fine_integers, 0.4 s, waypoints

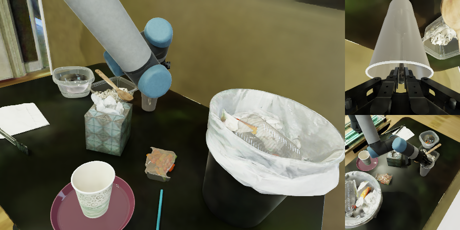R 738 57 172, 53 51 -68, -69 72 0, 9. Camera 128 -482 507, 70 46 -54, 63 -77 15
73801,5690,17175,-8799,21851,3815,943

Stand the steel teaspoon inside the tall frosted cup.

73795,5549,16947,-8796,21854,3807,2036
